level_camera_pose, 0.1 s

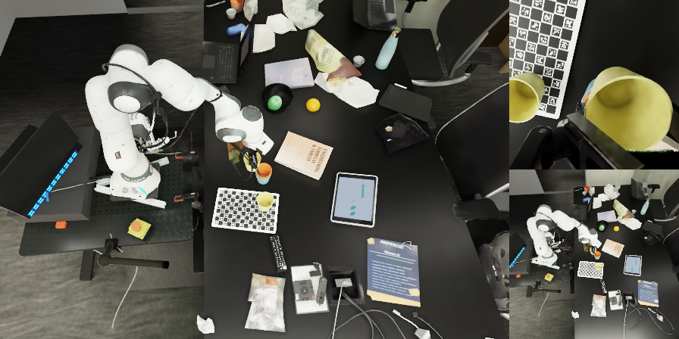R -14 1292 715, 0 100 1, -13 -1 99, 78. Camera 1495, 0 89 46, 100 0 0
R496823429500600501487499599078

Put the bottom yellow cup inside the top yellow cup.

R501823417499600500486500599038
